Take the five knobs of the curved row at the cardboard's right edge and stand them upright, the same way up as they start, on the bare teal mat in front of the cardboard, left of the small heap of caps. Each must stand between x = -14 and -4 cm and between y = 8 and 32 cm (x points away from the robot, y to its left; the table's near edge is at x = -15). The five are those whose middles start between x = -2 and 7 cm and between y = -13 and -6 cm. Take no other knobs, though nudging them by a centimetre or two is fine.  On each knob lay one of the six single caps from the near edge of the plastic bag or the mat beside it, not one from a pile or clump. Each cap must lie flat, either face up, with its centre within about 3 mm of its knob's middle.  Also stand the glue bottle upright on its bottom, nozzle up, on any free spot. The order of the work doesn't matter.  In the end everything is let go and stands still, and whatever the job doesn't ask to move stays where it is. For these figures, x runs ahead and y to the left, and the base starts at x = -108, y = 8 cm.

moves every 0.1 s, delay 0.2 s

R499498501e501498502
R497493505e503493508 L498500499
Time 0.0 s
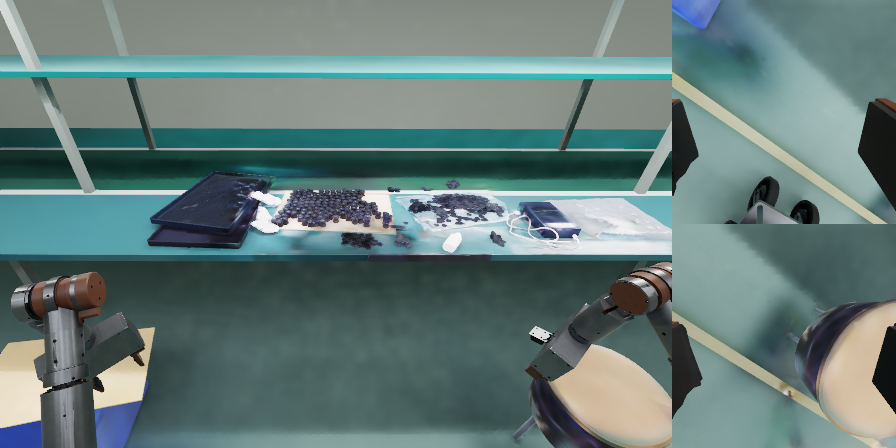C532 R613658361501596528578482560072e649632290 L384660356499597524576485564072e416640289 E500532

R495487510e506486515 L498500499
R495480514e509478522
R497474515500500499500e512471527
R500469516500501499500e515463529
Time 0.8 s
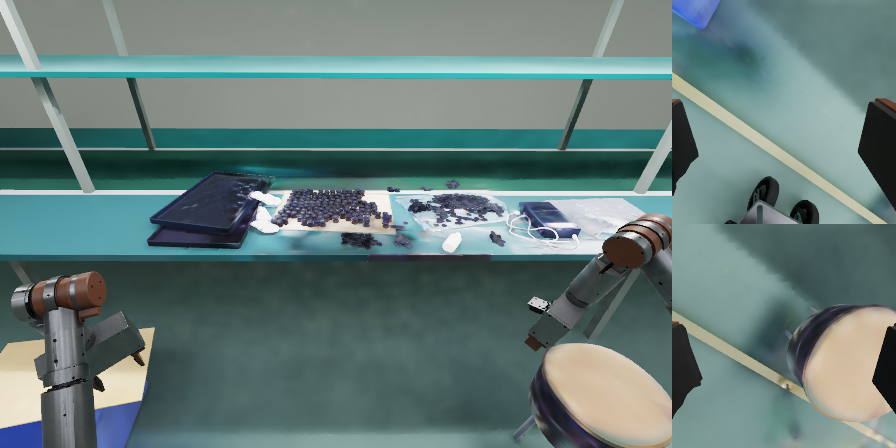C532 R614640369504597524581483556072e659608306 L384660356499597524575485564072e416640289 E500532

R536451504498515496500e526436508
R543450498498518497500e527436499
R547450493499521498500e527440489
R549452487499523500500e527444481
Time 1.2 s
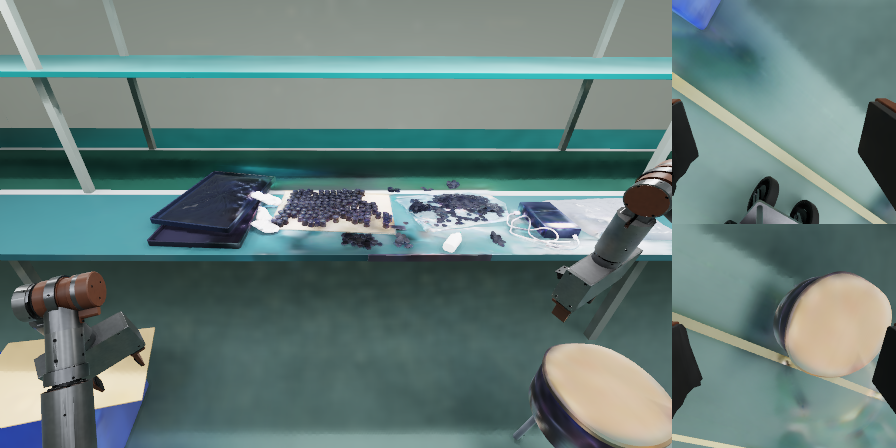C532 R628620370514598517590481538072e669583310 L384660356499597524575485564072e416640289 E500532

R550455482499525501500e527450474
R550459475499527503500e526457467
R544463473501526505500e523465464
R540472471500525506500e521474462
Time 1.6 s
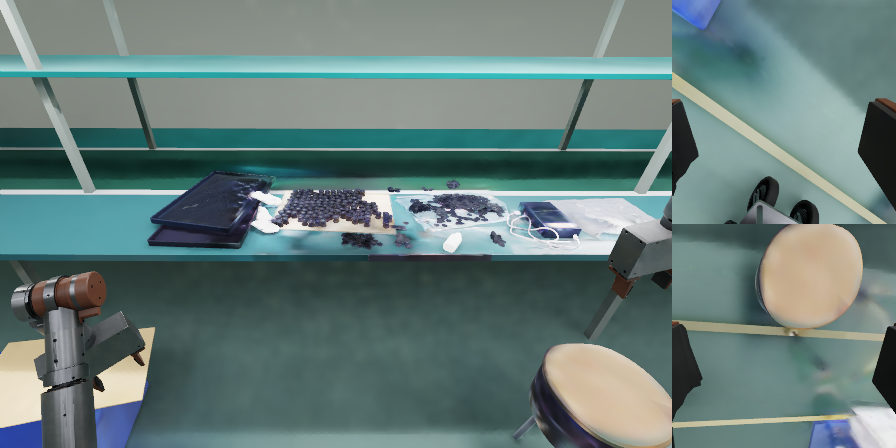C532 R649602362517598508599483502072e680563301 L384660356499597524575485564072e416640289 E500532

R536477470499524508500e518481463
R529483473500521508500e515489466
R523488475500518507500e512493469
R517492479500514506500e509496475
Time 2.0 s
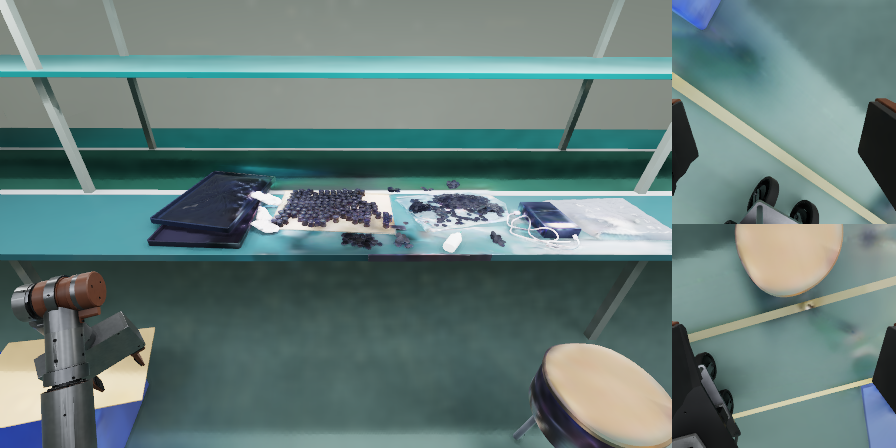C532 R665592349507600501594493467072e688553286 L384660356499597524575485564072e416640289 E500532

R512495486500511505500e506499482
R507498493500506503500e503500490
R502500498e501500496
hold
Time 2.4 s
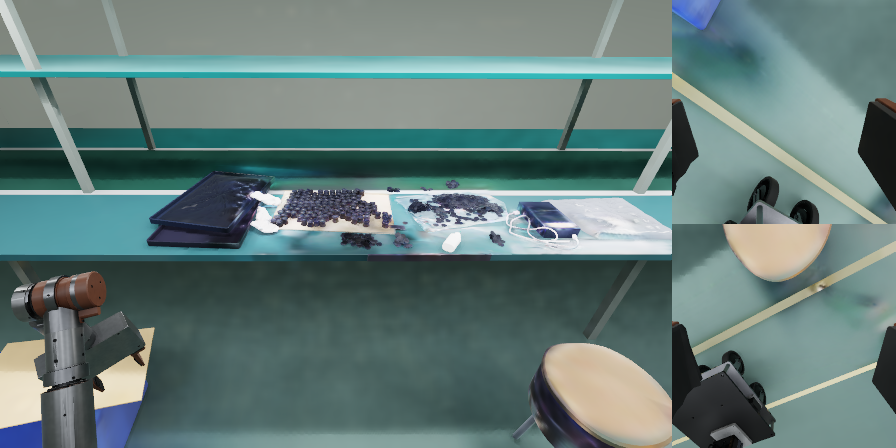C532 R670590342500600500588500453072e691552278 L384660356499597524575485564072e416640289 E500532

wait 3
B505500505
B510499509
B515498512
B518497514
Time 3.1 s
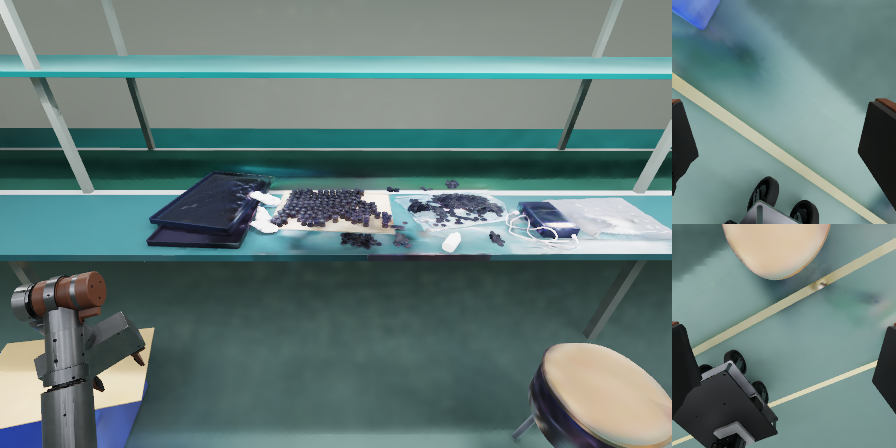C532 R670590343500600500588500453072e691552279 L383660356498597524575485564072e415640290 E500532

B519497515
B519496515
B519496515
B519496515
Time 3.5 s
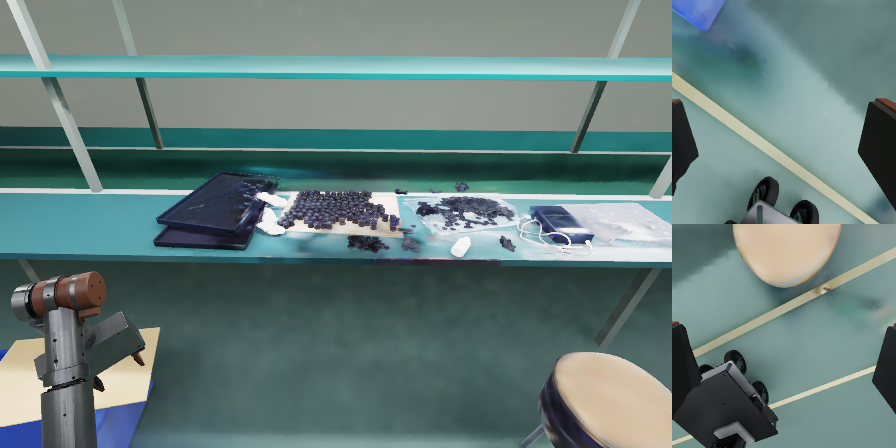C532 R670590345500600500589500454072e692552281 L383661353498597524574485566072e416641287 E500532

B519496515
B519496515
B519496515
B519496515
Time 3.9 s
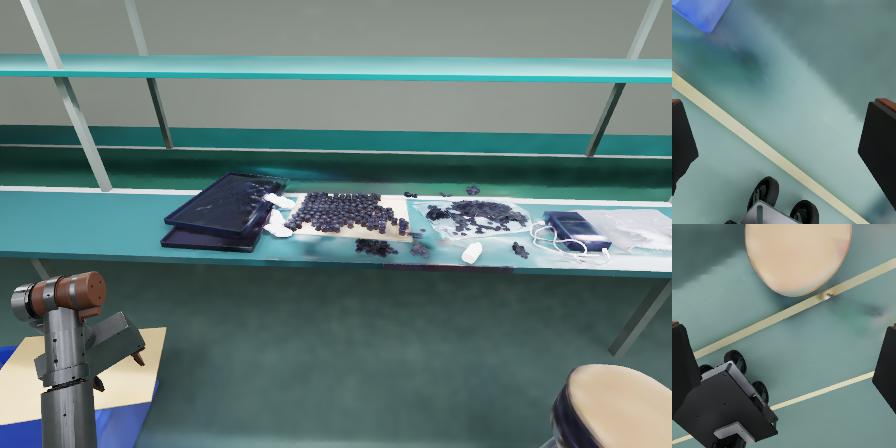C532 R670592346500600500589500453072e692554282 L383662356498597524574485565072e416642289 E500532

B519496515
B519496515
B519496515
B519496515
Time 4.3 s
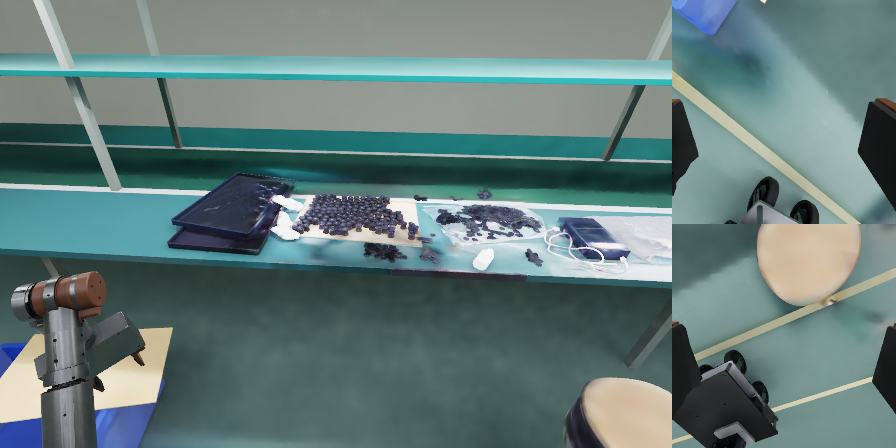C532 R671593345500600500588500453072e693555281 L384664356498597524575485565072e417643290 E500532

B518496515
B518496515
B518496515
B519496516
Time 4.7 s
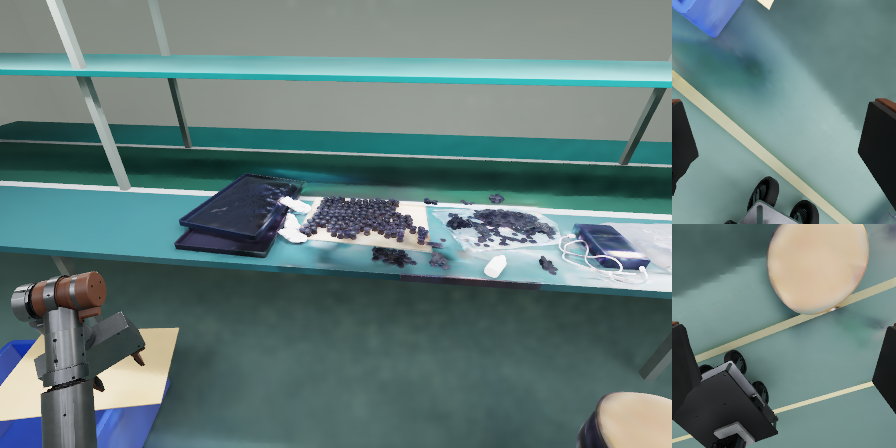C532 R672593344500600500588500453072e694555279 L385663356498597524575485564072e418643290 E500532

B519496515
B519496516
B519496516
B519496515
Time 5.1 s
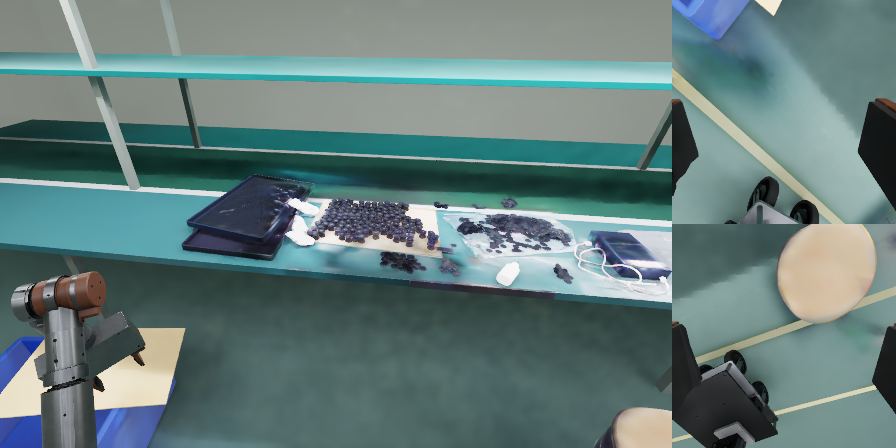C532 R670592345500600500588500453072e691554280 L383663357498597524575485564072e415642291 E500532

B519496515
B519496515
B519496515
B519496515
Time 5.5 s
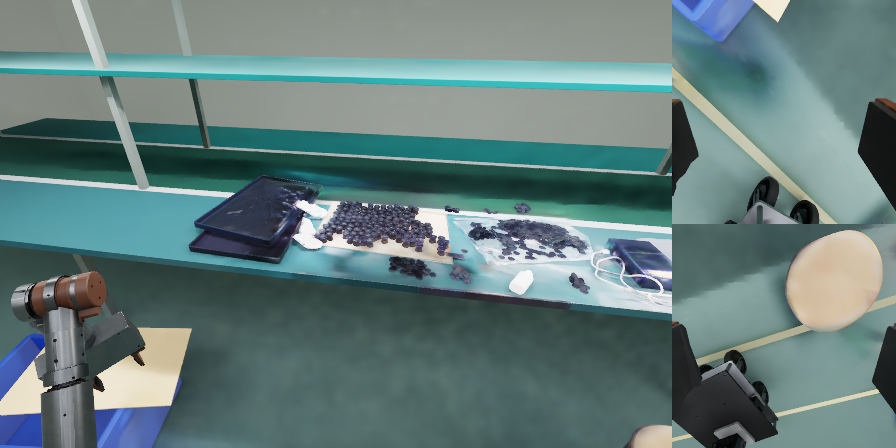C532 R670590343500600500588500453072e692552278 L383661353498597524575485565072e416640287 E500532

B518496516
B518496515
B518496515
B519497515
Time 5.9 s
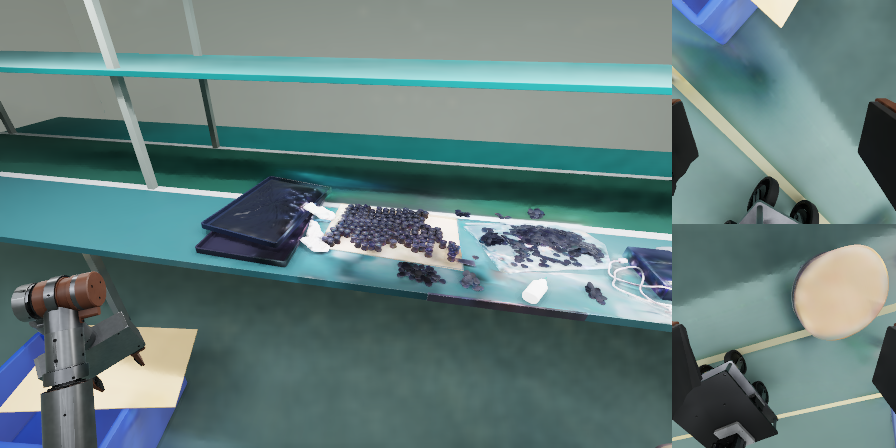C532 R672590345500600500589500454072e694552281 L385661353498597524574485565072e418641287 E500532

B519497515
B519497516
B519497516
B519498515
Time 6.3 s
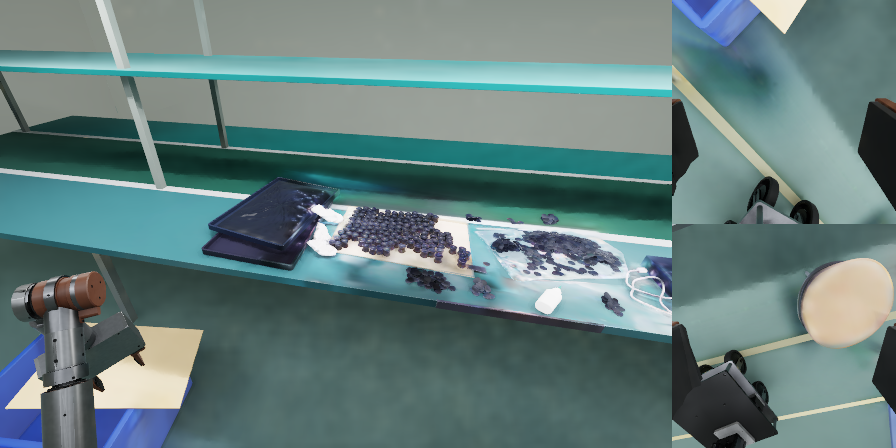C532 R674592344500600500589500454072e696554280 L387663352498597524574485566072e420643286 E500532

B519498515
B519498515
B519498515
B519498515
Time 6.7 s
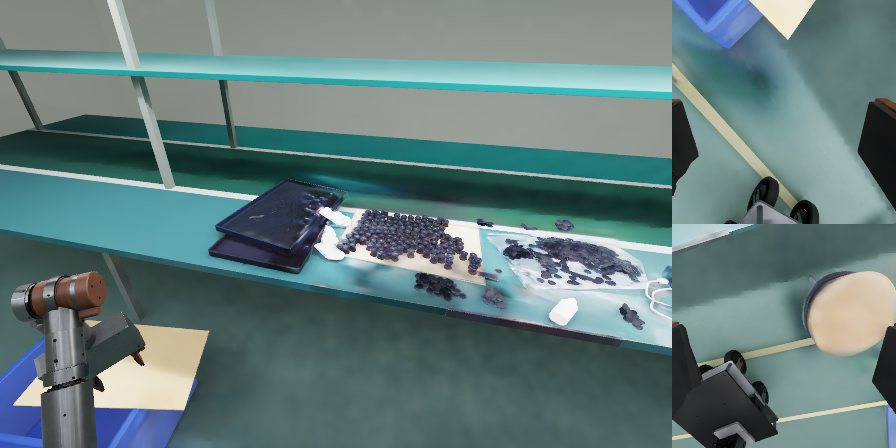C532 R671588345500600500589500453072e693550281 L384658355498597524574485565072e417638289 E500532

B520499516
B520499515
B520499515
B519499516
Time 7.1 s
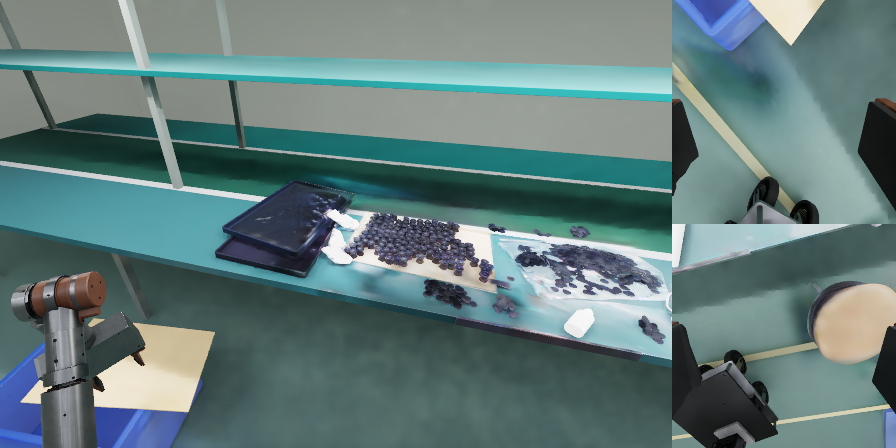C532 R672591344500600500588500453072e694553279 L386662355498597524575485565072e418642289 E500532

B519498515
B519498516
B519498516
B520499515
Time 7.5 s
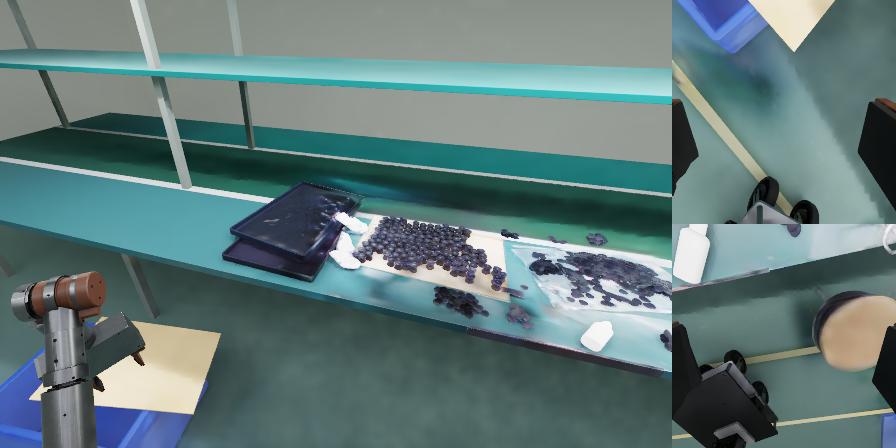C532 R671588337500600500588500453072e693550273 L385658350498597524575485564072e417638284 E500532

B520499515
B520499515
B519498515
B519498516
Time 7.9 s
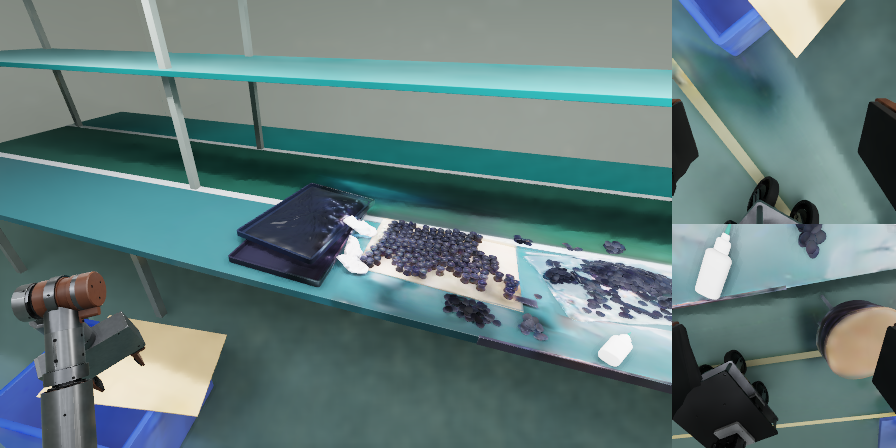C532 R669590344500600500589500454072e691552280 L382660354498597524574485565072e415640287 E500532

B519498516
B519499515
B519499515
B520499515
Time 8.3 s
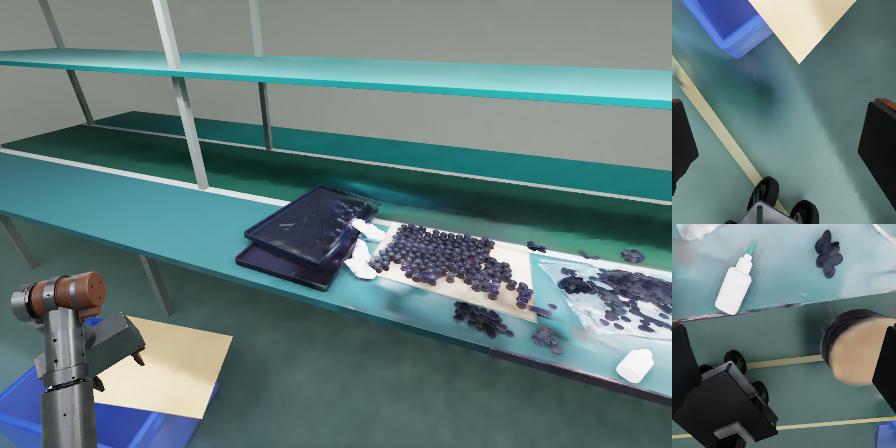C532 R671594344500600500589500453072e694556280 L385665354498597524574485565072e418645288 E500532

B520498515
B520498515
B520498515
B519498515
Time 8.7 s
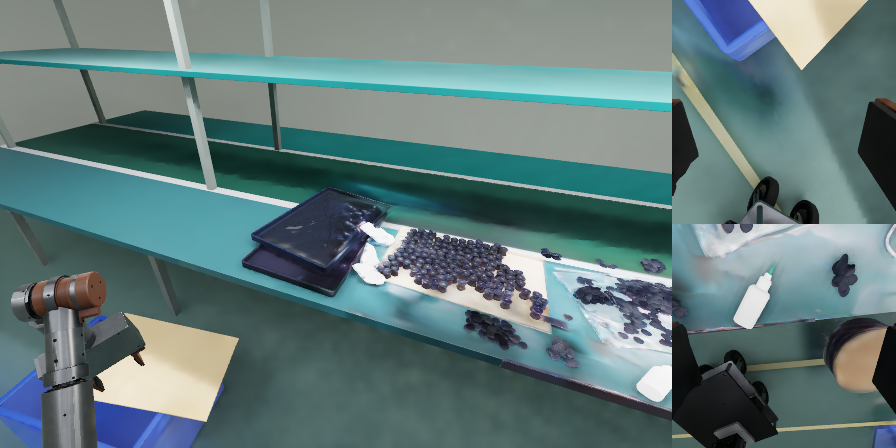C532 R670591342500600500588500452072e691553277 L383662355498597524575485564072e415641288 E500532

B519499515
B519499515
B519499515
B520498516
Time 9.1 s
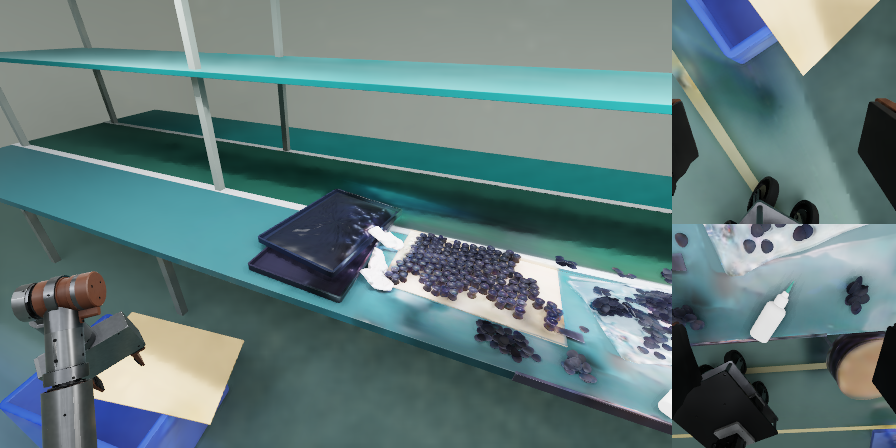C531 R672590345500600500589500454072e694552281 L385661355498597524574485565072e418641289 E500532

B520498516
B520498515
B520498515
B519498515
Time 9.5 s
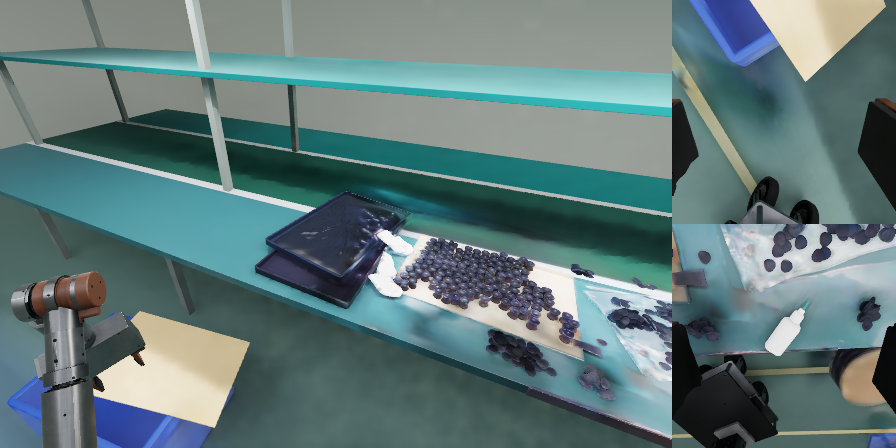C532 R671594346500600500588500453072e693556282 L384664357498597524575485565072e417644290 E500532

B519498515
B519499516
B519499516
B515499511
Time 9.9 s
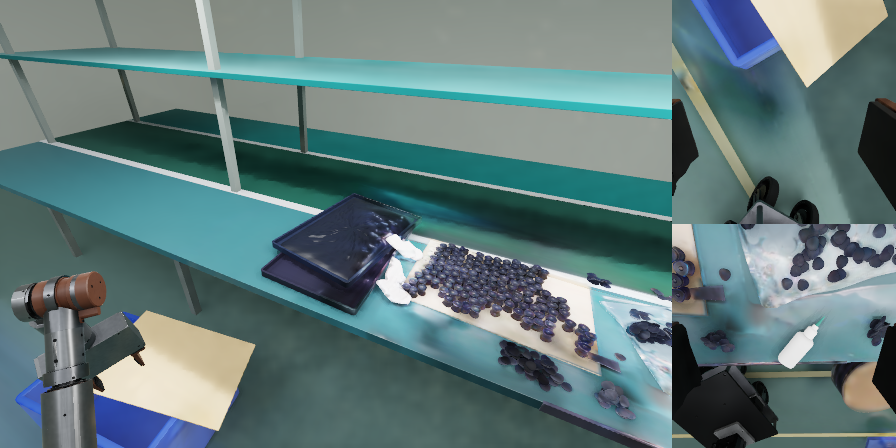C533 R669593342500600500588500453072e690555277 L382663354498597524575485565072e415643287 E500532

B510500507
B505500504
hold
hold
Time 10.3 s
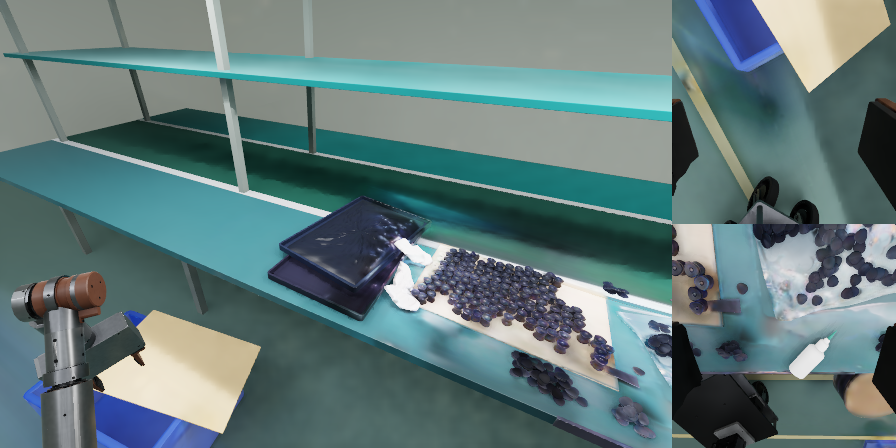C532 R667594345500600500588500453072e689556281 L380664356498597524575485565072e413644290 E500532

hold
hold
E322556
E322556
E366522
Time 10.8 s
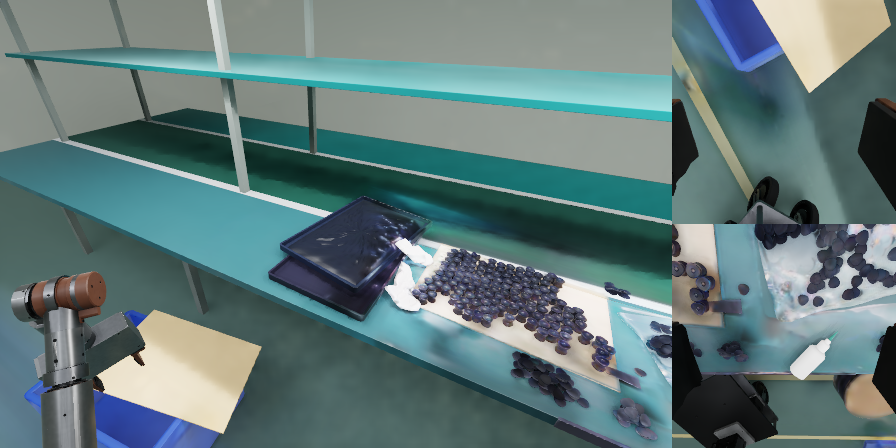C532 R668594345500600500588500453072e689556280 L381664356498597524575485565072e413644290 E491535

E437501
E485500
hold
hold
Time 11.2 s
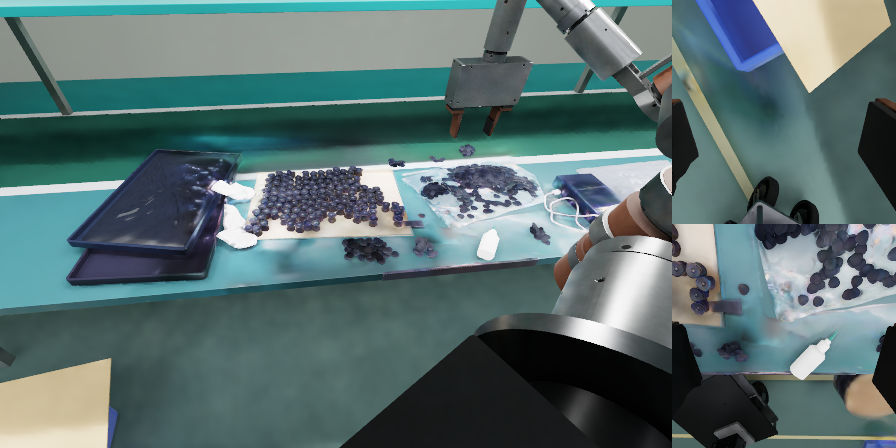C544 R574588420500600500599500512072e629550380 L333658266485597519524485596072e397638230 E465543

R501500500500500500460
R501500500500500500460
R500500500500500500480
R500500500500500500495
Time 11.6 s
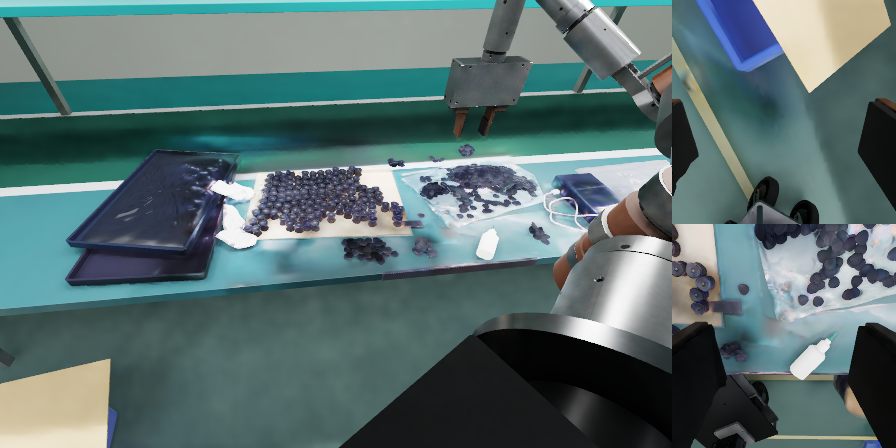C544 R574588420500600500599500512037e629550380 L333658265485597519524485596072e397638230 E465543

hold
hold
hold
hold
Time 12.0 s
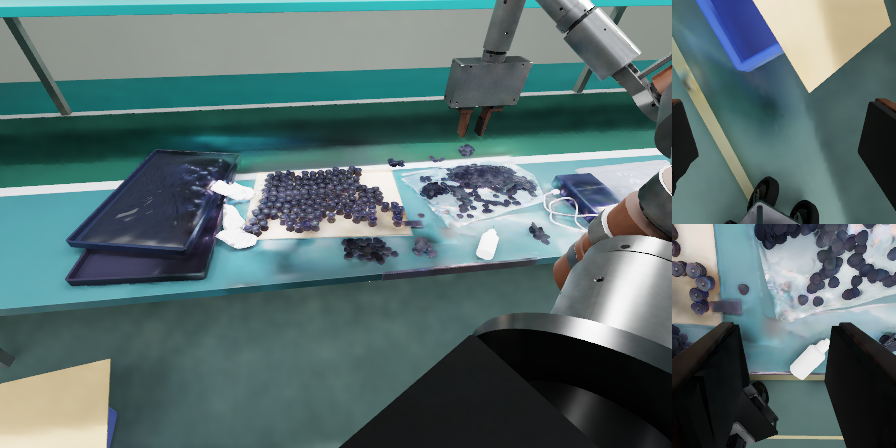C544 R574588420500600500599500512032e628550380 L333658265485597519524485596072e397638230 E465543

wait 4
R494505501e498500501
R480518502501502499500e493500505
R464535500502503499500e487499509
R452550495502503499500e482499511
R449559487501504499500e478498513
R449565477499503499500e476497514
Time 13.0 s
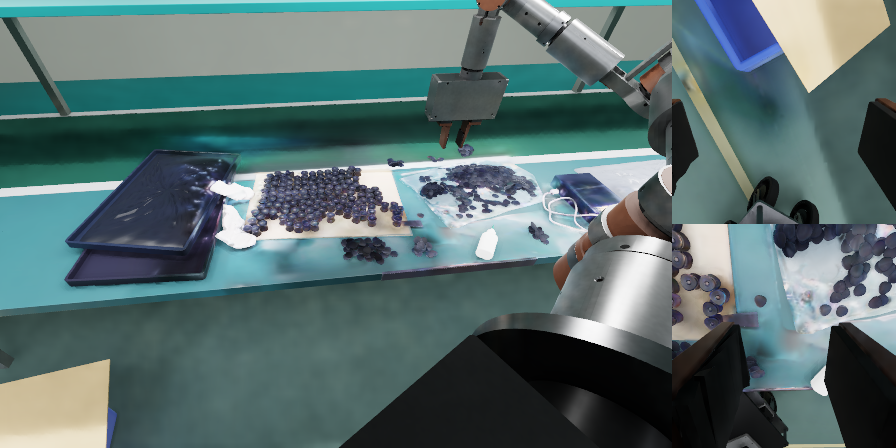C544 R560601421500600503600500507032e624549383 L333658265485597519524485596072e397638230 E465543

R457562471498503500500e476496512
R468554468498504500500e480497510
R479542472498503500500e484497508
R490525482e491498504
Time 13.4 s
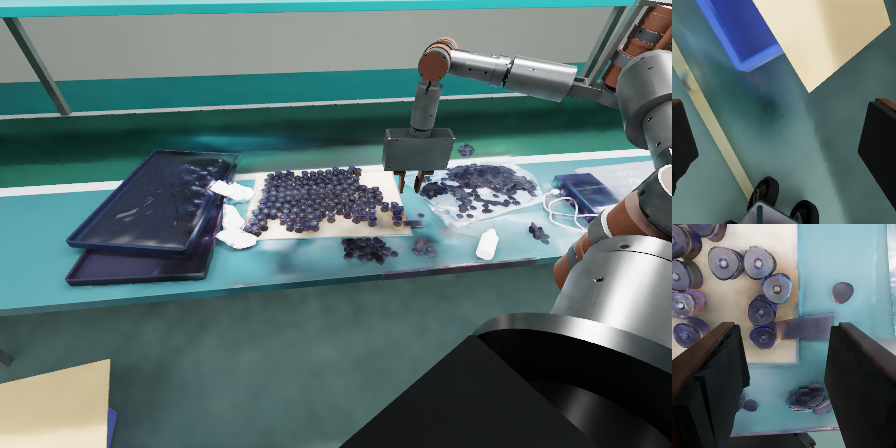C544 R540628410500600502600500500032e615548388 L332658265485597519524485596072e397638230 E465543

R497510492e496499502
R500502498
R500500500
hold
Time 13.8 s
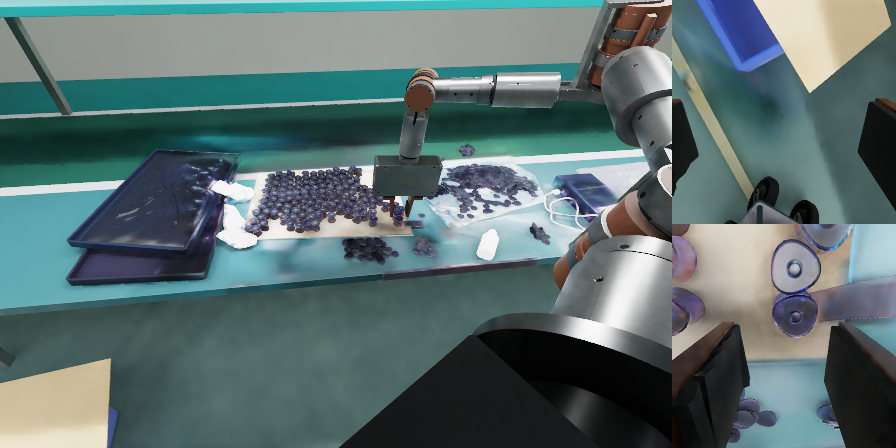C544 R538634405500600500600500500032e612548389 L333658265485597519524485596072e397638230 E465543

hold
R502506500
R504511499
R505511499
R504512500
R501512500
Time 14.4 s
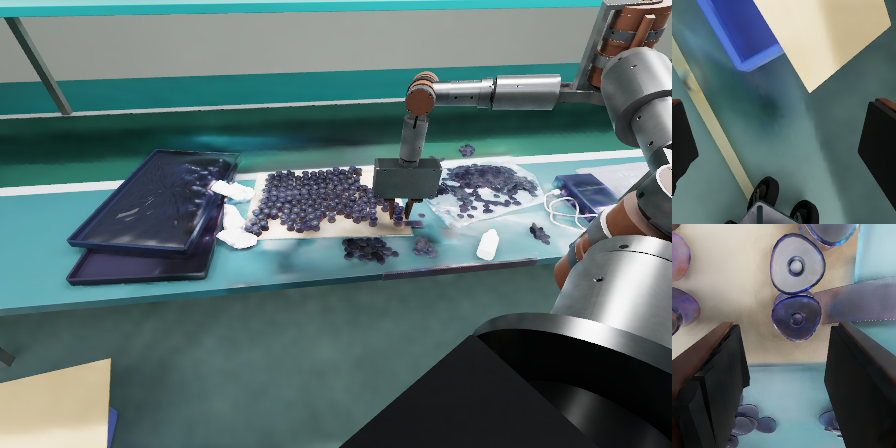C544 R539637404500600500600500499032e612548389 L333658265485597519524485596072e397638230 E465543

R501511500
R501509500
R500506499
R500504499
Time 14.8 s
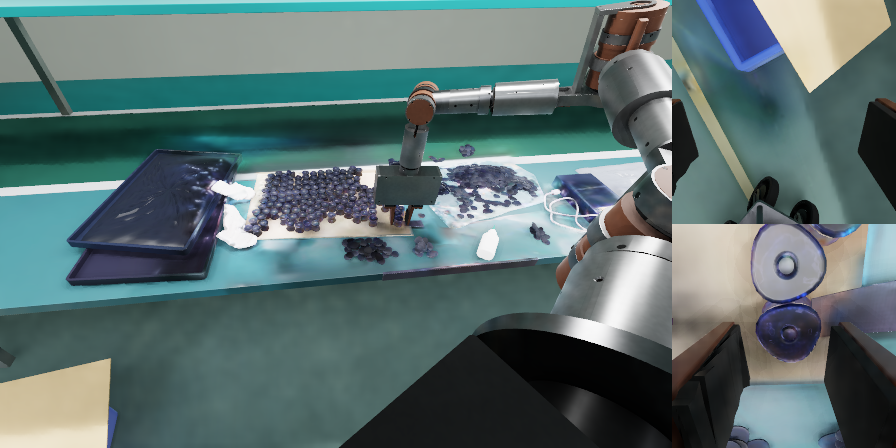C544 R539642404500600500600500499032e612549390 L333658265485597519524485596072e397638230 E465543

R500502500500501500482
R501501500499501500482
R501501500500500500492
R500501500500500500493
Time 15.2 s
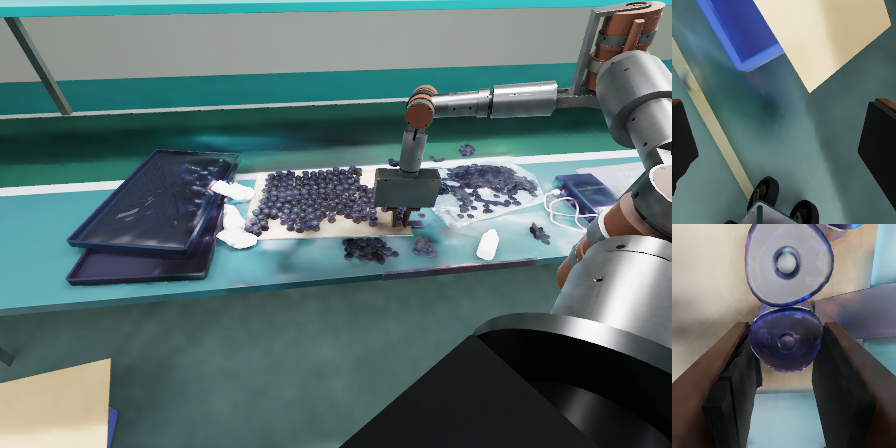C544 R539643404500600500600500499021e612550390 L333658265485597519524485596072e397638230 E465543

R500500500500500500493
R500494500
R500488500
R499486500
R500486501
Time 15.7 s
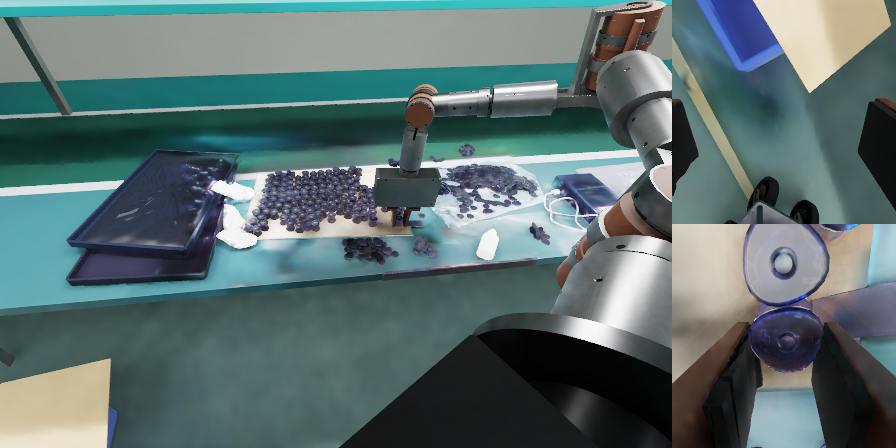C544 R540641404501600500600499499021e612549390 L333658265485597519524485596072e397638230 E465543

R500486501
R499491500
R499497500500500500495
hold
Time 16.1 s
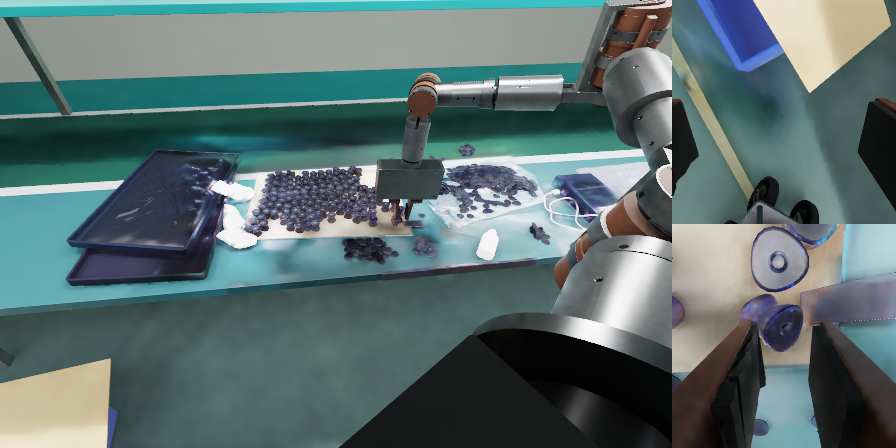C544 R540636404500600500600500499016e613548389 L333658265485597519524485596072e397638230 E465543

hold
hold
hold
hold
